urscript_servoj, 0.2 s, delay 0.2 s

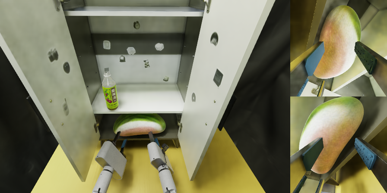R joints -94 105 63 -69 48 -25 1, 537 -56 189, 98 16 -9, 0 -50 -86, 58. L joints -87 -94 147 -78 99 46 138, 536 117 191, 98 -19 -9, 17 49 86, 55. Torso joints 283. Base. Camera 56 -1 812, 81 -2 -58, -2 -100 0
servoj([-1.6394, 1.8341, 1.0990, -1.1965, 0.8310, -0.4429, 0.0204]) # right
rq_move(99) # right
servoj([-1.5116, -1.6325, 2.5571, -1.3531, 1.7250, 0.8099, 2.4149]) # left
rq_move(105) # left
set_torso([0.283])
set_base([0.000, 0.000, 0.0000])

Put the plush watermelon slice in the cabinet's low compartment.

servoj([-1.6312, 1.8366, 1.1064, -1.1908, 0.8310, -0.4402, 0.0191]) # right
rq_move(103) # right
servoj([-1.5218, -1.6343, 2.5514, -1.3424, 1.7199, 0.8031, 2.4173]) # left
set_base([0.000, 0.000, -0.0003])
